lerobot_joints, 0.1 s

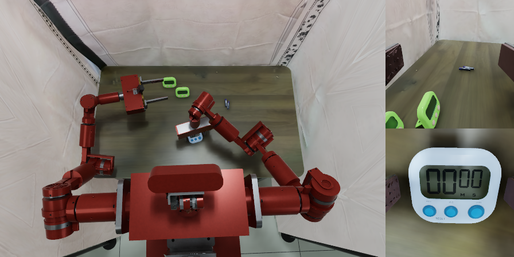R joints 150 -110 -132 -62 30 117 37, 323 -31 22, 0 0 -100, 27 -96 0, 88. L joints -112 -89 99 -93 -80 74 63, 489 102 197, 20 -97 -10, -98 -20 0, 82. Camera -16 -18 1202, 30 0 -95, -4 -100 -1
{"right_j1.pos": 149.9, "right_j2.pos": -109.9, "right_j3.pos": -131.5, "right_j4.pos": -61.8, "right_j5.pos": 29.9, "right_j6.pos": 116.5, "right_j7.pos": 37.2, "right_grip.pos": 93, "left_j1.pos": -111.6, "left_j2.pos": -89.1, "left_j3.pos": 98.8, "left_j4.pos": -92.9, "left_j5.pos": -80.1, "left_j6.pos": 73.6, "left_j7.pos": 63.1, "left_grip.pos": 87}

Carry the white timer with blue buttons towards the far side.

{"right_j1.pos": 149.7, "right_j2.pos": -109.7, "right_j3.pos": -131.6, "right_j4.pos": -61.5, "right_j5.pos": 30.1, "right_j6.pos": 116.1, "right_j7.pos": 37.2, "right_grip.pos": 94, "left_j1.pos": -111.6, "left_j2.pos": -89.1, "left_j3.pos": 98.8, "left_j4.pos": -92.9, "left_j5.pos": -80.1, "left_j6.pos": 73.6, "left_j7.pos": 63.1, "left_grip.pos": 87}
